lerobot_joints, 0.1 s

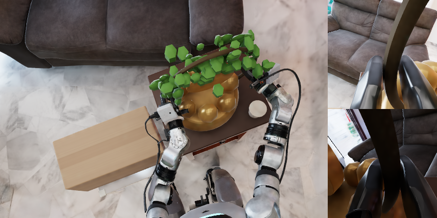R joints -48 -34 -35 51 11 21 54, 452 -278 959, 93 36 -2, 34 -90 -27, 15. L joints -44 0 -25 8 -35 25 47, 438 0 959, 99 -4 -11, -1 -98 20, 17. Camera 135 14 1859, 27 1 -96, -29 -95 -9
{"right_j1.pos": -48.3, "right_j2.pos": -33.8, "right_j3.pos": -34.6, "right_j4.pos": 51.2, "right_j5.pos": 10.6, "right_j6.pos": 21.1, "right_j7.pos": 54.2, "right_grip.pos": 19, "left_j1.pos": -44.4, "left_j2.pos": 0.3, "left_j3.pos": -25.0, "left_j4.pos": 7.6, "left_j5.pos": -34.9, "left_j6.pos": 24.5, "left_j7.pos": 46.7, "left_grip.pos": 22}

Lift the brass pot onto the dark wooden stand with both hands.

{"right_j1.pos": -48.2, "right_j2.pos": -33.9, "right_j3.pos": -34.9, "right_j4.pos": 52.1, "right_j5.pos": 10.6, "right_j6.pos": 20.4, "right_j7.pos": 53.9, "right_grip.pos": 0, "left_j1.pos": -44.4, "left_j2.pos": -0.2, "left_j3.pos": -25.5, "left_j4.pos": 8.6, "left_j5.pos": -34.6, "left_j6.pos": 22.3, "left_j7.pos": 45.3, "left_grip.pos": 0}
